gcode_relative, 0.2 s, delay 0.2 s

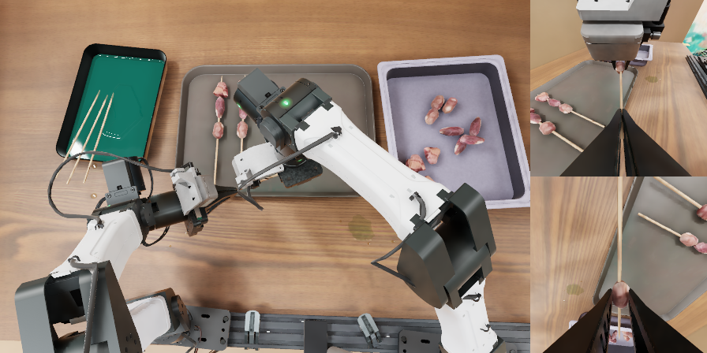R 291 64 116, 3 -1 -100, 88 47 2, 21. L 236 171 103, 43 -84 -33, -89 -46 0, 3. Camera 32 53 880, 29 7 -95, 11 -99 -4

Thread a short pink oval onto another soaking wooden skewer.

T1 G91 G1 X-0.3 Y0.3 Z-0.5 A0.3 B-0.1 C0.0 S11.1
T2 G91 G1 X0.0 Y0.0 Z0.0 A0.0 B0.0 C0.0 S0.0
